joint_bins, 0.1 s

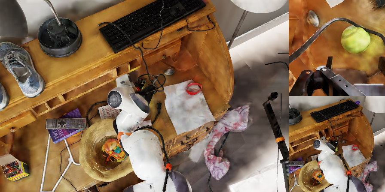R joints -24 60 -6 -67 -40 147 -17, 724 -460 93, 17 -59 -79, -29 73 -61, 74. Camera 255 -60 1403, 30 -27 -91, -66 -75 0

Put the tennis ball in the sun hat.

127 131 129 132 129 126 127 223
